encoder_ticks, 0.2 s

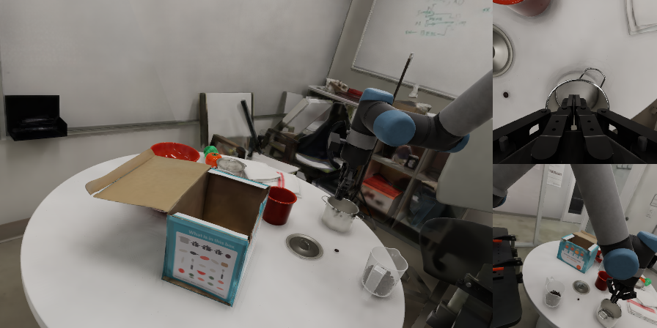R joints -223 -45 97 -142 -90 -74, 562 -339 103, 0 0 -100, 52 -86 0, 1. Camera 237 520 506, 57 -71 -40, -70 -68 22
-489,1537,3153,429,1026,1205,1

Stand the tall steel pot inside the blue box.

-502,1554,3121,445,1026,1187,22
